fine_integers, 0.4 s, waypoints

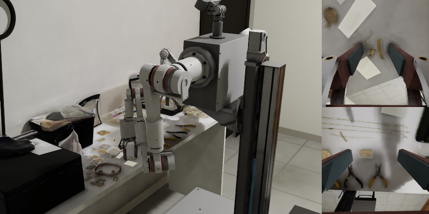R 453 -253 100, 1 0 -100, 7 -100 0, 76. L 328 194 11, 0 0 -100, -47 -88 0, 47. Camera -754 1447 865, 55 -76 -34, -81 -58 0
45257,-25277,9999,31356,1165,127,7631,32827,19392,1125,-30475,7606,-32,4713

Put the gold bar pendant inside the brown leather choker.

45051,-25260,9745,31293,1200,-17,7820,32762,19416,1155,-30486,7555,2,4084
